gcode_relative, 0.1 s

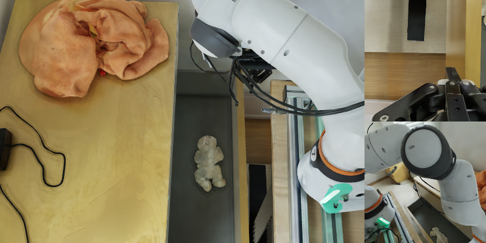R 149 -405 -250, -7 35 -94, 100 7 -5, 0. Camera 308 432 1033, 4 -48 -88, -100 -9 0

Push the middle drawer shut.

G91 G1 X2.0 Y0.7 Z-4.9 A0.3 B-3.3 C-0.2 S0.2
